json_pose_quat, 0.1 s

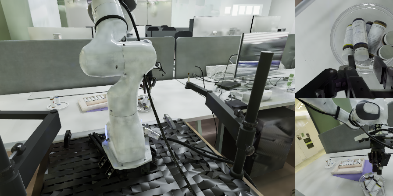R 460 -247 103, -48 14 -86, 61 77 -21, 26. Camera -618 106 525, 88 -29 -38, -31 -95 0
{"arm": {"position": [0.460, -0.247, 0.103], "rotation": [0.260, -0.342, -0.903, 0.019], "gripper": 0.026}}

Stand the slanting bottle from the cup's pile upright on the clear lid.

{"arm": {"position": [0.453, -0.243, 0.094], "rotation": [0.256, -0.341, -0.904, 0.016]}}
